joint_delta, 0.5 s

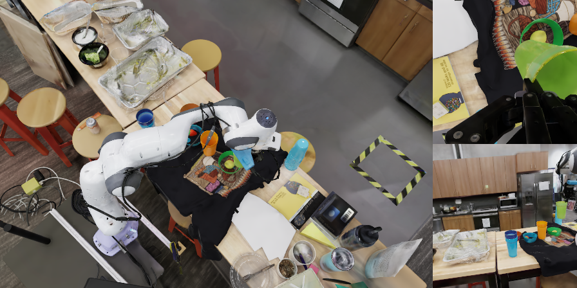R joints -16 12 -19 -87 10 98 -20, 534 -319 312, 3 10 -99, 29 95 11, 3. Camera 19 -553 1449, 36 29 -89, 64 -77 1

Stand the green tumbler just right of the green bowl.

R456595495549539530446497
